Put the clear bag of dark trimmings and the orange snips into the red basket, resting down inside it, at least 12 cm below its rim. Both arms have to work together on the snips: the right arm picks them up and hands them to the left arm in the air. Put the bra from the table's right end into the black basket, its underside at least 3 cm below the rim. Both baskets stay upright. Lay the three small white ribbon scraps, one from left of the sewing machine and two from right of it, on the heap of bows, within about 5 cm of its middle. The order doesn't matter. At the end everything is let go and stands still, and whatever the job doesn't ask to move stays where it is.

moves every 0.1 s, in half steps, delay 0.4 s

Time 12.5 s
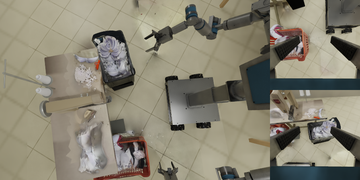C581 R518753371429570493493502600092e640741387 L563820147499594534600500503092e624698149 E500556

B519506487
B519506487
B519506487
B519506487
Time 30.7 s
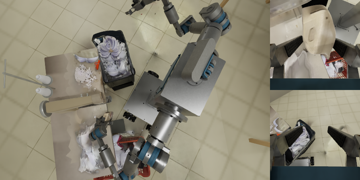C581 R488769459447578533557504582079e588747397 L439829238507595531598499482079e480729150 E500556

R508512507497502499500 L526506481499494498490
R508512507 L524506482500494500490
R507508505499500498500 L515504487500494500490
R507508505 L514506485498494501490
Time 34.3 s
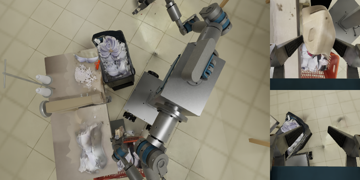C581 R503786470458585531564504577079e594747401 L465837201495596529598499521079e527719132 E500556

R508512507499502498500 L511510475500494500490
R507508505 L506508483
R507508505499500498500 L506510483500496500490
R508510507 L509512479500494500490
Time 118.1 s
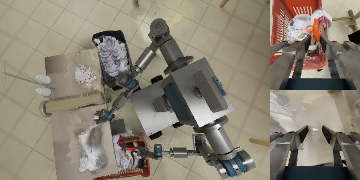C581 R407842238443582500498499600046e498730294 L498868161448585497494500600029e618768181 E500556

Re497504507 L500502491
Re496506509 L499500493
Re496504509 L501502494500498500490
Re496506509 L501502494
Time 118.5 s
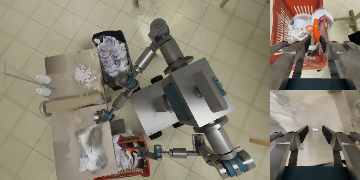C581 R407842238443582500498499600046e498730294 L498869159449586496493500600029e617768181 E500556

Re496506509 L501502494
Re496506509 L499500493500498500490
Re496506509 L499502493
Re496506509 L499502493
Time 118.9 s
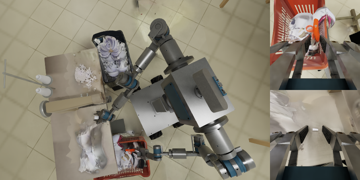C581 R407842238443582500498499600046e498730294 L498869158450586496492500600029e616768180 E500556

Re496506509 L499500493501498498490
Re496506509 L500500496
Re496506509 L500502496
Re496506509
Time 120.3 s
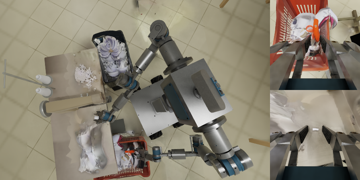C581 R406844238442582501502500600046e498733293 L498870155450587495490500599029e616772179 E500556

R500502500500500500465 L500494500
R499502502500500500481 L500494500
R500502500500500500481 L500494500
R500502500500500500481 L500498500
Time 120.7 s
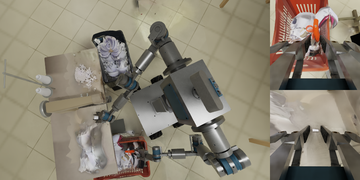C581 R405845238442581501502500600027e498735293 L497871155450586495490500599029e616775179 E500556

R506492501
R513482500
R512482499e474544554 L500494500e502500505
R508488511e481542544 Le502508505
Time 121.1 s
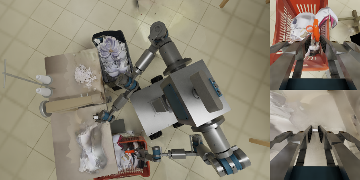C581 R405845238442581501502500600020e497735294 L497870155450586495490500599029e616774179 E500556

R513486506 L500508500
R511490505 L500504500
R505498503
hold
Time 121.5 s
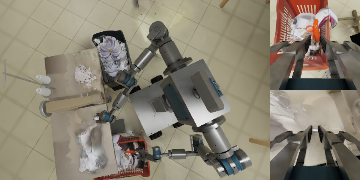C581 R407841236442581501502500600020e495739299 L498869154450586495490500600029e617773179 E500556

hold
hold
R512502503 L499514497
R521500508 L497526496498498499490
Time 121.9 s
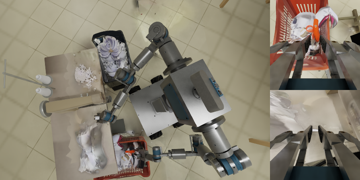C581 R409839237442581501502500600020e493742304 L498870154450587495490500600029e616774180 E500556

R526502510 L498530499
R528502511500498500490 L496528498
R520504509 L498520499
R519504511 L496520498
R523500508500498500490 L497526496
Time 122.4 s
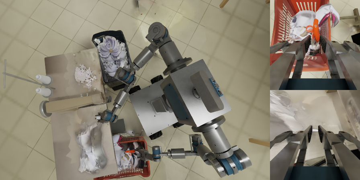C581 R412839238442582501502500600020e494745307 L498873154451587494489501599029e615774180 E500556

R526502510 L497528496
R526502510 L496526498501498498490
R521502508500498500490 L496518498
R520502509e515520516 L496520498
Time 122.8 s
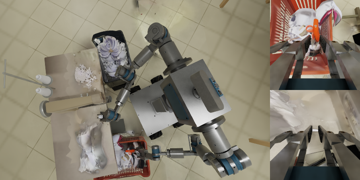C581 R416839240442582500501500600020e494749311 L498878154451587494489501599029e614774180 E500556

R524502511 L497526496e489500486
R528502511501498498490 L496528498e486500487
R526502510 L495528496
R519502507 L497520496
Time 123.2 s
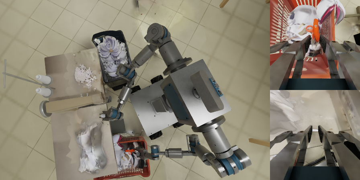C581 R422839241442581499500501600020e495753316 L498883153452587494489501599029e610773179 E500556

R521502508500498500490 L496518498500498500490
R524502509 L496526498
R528502511 L496528498
R526500510500498500490 L495528496
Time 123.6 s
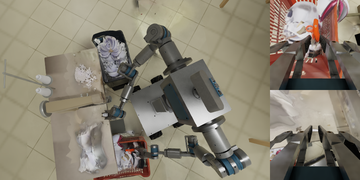C581 R427839243443582499498500600020e498757319 L497889153452587494489501599029e607773178 E500556

R518502509 L496520498
R518502509 L496518498498498499490
R525502507500498500490 L496524498
R529502509 L495528497e472494485
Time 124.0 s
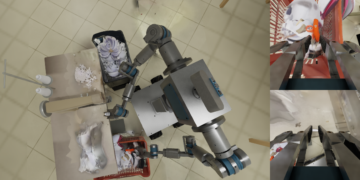C581 R431838245442582498498500600020e499759322 L497893153452587493488501599029e604773177 E500556

R526502510502498501490 L495528497e470492479
R519502507 L496518498
R521502508 L495518496
R524500509500498500490 L495526497501498498490
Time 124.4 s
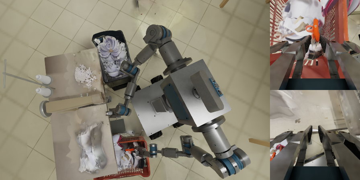C581 R436838246442582497496501600020e501761325 L497898152453588492487502599029e600772178 E500556

R526502510 L493526497
R526502510500498500490e524516516 L492524498
R521502508e521514512 L494518499
R520502509501498498490 L491516500
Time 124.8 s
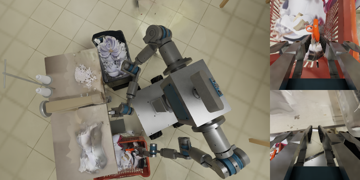C581 R440838248442582497495500600020e503763327 L496903151453588492487502599029e594770175 E500556

R523500513 L490522498
R524502514 L496530498
R524504514500498500490 L498532499
R517504510e511534514 L499524497
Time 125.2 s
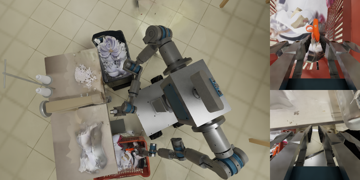C581 R446838250442581496493500600020e506766330 L496909151453588492486501599029e582766175 E500556

R516504514 L499524497500498500490
R520502518500498500490 L496526498
R522504519 L498532499
R521504521500498500490 L499532497
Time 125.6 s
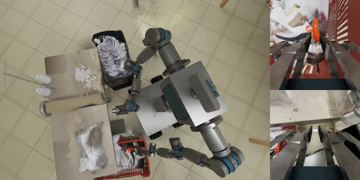C581 R451838252442582496492500600020e507772333 L495914151453588492486501599029e581771174 E500556

R514504513 L498522499501498498490
R509504518500498500490 L496522498
R512502521500496500490 L494524499e506532496
R514506527 L496530498e512540497
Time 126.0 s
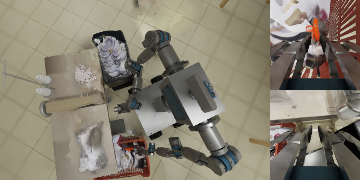C581 R455837256442582495491500600020e508779336 L494919150453588492485501599029e581776174 E500556

R514504527500498500490 L502532501
R509504518 L501524498
R504504520500498500490 L500512500
R503502526500496500490
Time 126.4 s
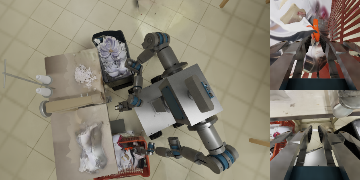C581 R457837260442581494489500599020e508785339 L493923151453588492485501599029e580781174 E500556

R505502531
R506502529500496500490
R504502520
R500502522
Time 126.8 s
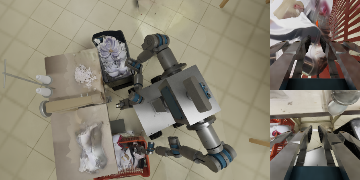C581 R459837264442581493487500599020e508789343 L493927151454588492484501599029e580785174 E500556

R499502526
R498504528501498498490
R500502529501496498490
R499502522e510504525
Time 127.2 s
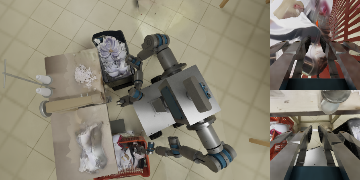C581 R460837269442581492486500599020e508790350 L493927151454588492484501599029e580785174 E500556

R499502522e512504526 L500500500500500500520
R501502527500498500490 L500500500500500500520
R499502530 L500502500500500500518
R497502530500498500490 L500502500500500500505
